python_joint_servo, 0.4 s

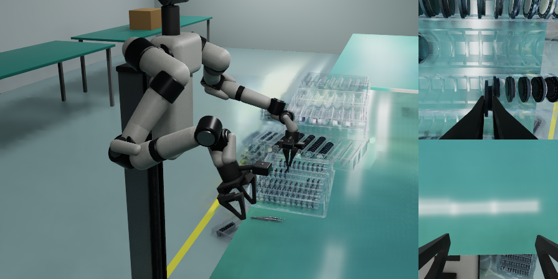R joints 21 36 33 -140 65 89 19, 411 -331 229, 46 1 -89, 1 -100 0, 89. L joints 28 60 18 -111 -22 -2 -76, 363 375 72, 0 -25 -97, -100 -7 2, 9. Torso joints 709. Base. Camera 744 -1402 830, -36 87 -34, 92 38 0
right.servo_j([0.365, 0.633, 0.568, -2.438, 1.126, 1.557, 0.337])
right.gripper.move(0.089)
left.servo_j([0.481, 1.041, 0.308, -1.932, -0.382, -0.043, -1.319])
left.gripper.move(0.009)
torso.move(0.709)
base.move(0.000, 0.000, 0.000)

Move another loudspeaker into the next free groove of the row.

right.gripper.move(0.090)
left.servo_j([0.456, 1.022, 0.268, -1.889, -0.409, -0.062, -1.295])
left.gripper.move(0.004)
base.move(0.000, 0.000, -0.001)
